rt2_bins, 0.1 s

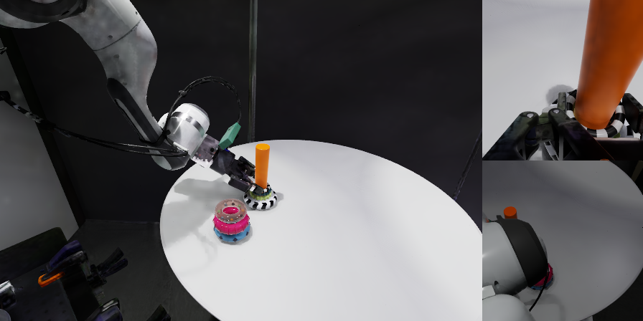R 679 -73 61, 49 -70 -52, -81 -58 2, 60. Camera 185 -493 500, 61 63 -48, 71 -70 -1

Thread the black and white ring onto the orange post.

0 128 128 128 128 128 128 199
